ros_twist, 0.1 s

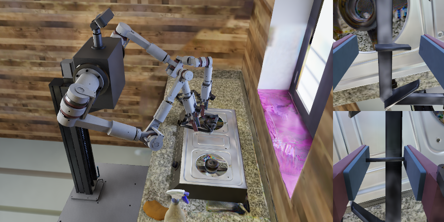R 505 -53 220, 30 -11 -95, -25 -97 3, 36. L 542 91 222, -1 0 -100, -26 -97 1, 63. Camera 479 -1310 1176, -9 82 -56, 99 11 0

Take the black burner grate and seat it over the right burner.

right_twist: {linear: {x: 0.000, y: 0.000, z: 0.000}, angular: {x: 0.00, y: 0.00, z: 0.00}}
right_gripper: {position: 0.000}
left_twist: {linear: {x: 0.002, y: 0.000, z: 0.065}, angular: {x: 0.00, y: 0.00, z: 0.00}}
left_gripper: {position: 0.064}
